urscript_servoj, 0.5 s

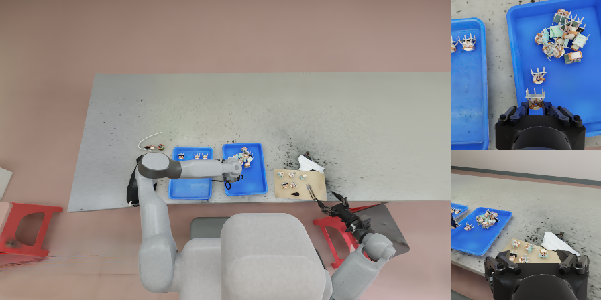R joints 84 -75 -85 115 4 -29 -79, 294 -455 236, 76 30 -57, 36 -93 -1, 89. L joints -20 -74 88 -89 -152 11 -59, 432 -11 72, 17 -2 -98, -9 -100 0, 27. Camera 58 30 1336, 40 -1 -92, -1 -100 0
servoj([1.4642, -1.3009, -1.4873, 2.0147, 0.0706, -0.5104, -1.3818]) # right
rq_move(0) # right
servoj([-0.3463, -1.2924, 1.5280, -1.5535, -2.6574, 0.1971, -1.0314]) # left
rq_move(179) # left

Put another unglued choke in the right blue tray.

servoj([-0.1881, -1.3366, 1.4668, -1.4550, -2.5410, 0.1957, -1.0463]) # left
rq_move(255) # left
